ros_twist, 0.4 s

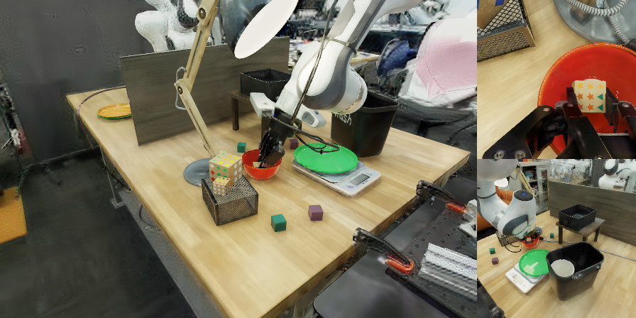R 524 115 31, 22 38 -90, 84 -54 -2, 30. Camera 29 567 434, 69 -53 -49, -61 -79 -2

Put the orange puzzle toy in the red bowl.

twist: {linear: {x: 0.002, y: 0.000, z: 0.001}, angular: {x: 0.00, y: 0.00, z: 0.00}}
gripper: {position: 0.000}
